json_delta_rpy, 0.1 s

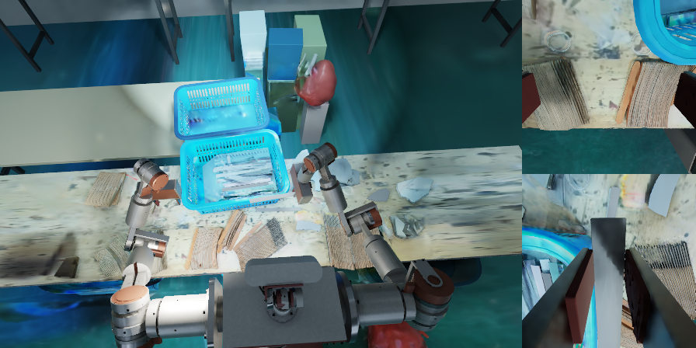R 489 -123 245, 12 9 -99, -98 -14 -13, 18. L 473 428 261, 2 0 -100, 0 -100 0, 84. Camera -82 42 1402, 51 -1 -86, -6 -100 -2

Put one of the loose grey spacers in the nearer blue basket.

{"right": {"position": {"x": 18.0, "y": 18.5, "z": -7.6}, "rotation": {"roll": 0.3, "pitch": -0.3, "yaw": -0.2}, "grip": 0.16}}
